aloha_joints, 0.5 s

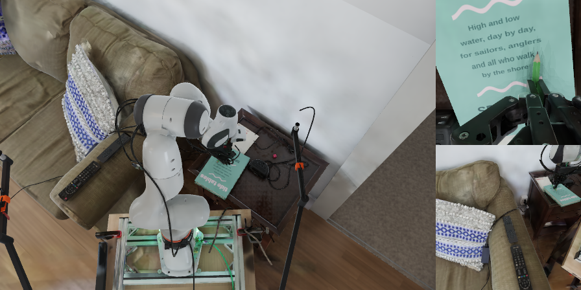R joints 0 25 -21 -145 30 160 -5, 371 -181 63, -9 6 -99, 69 72 -3, 6. Camera -345 -155 1596, 45 0 -89, -2 -100 -1
[0.007, 0.438, -0.362, -2.523, 0.525, 2.792, -0.084, 0.07]

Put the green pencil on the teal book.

[-0.021, 0.454, -0.330, -2.526, 0.550, 2.814, -0.119, 0.00]
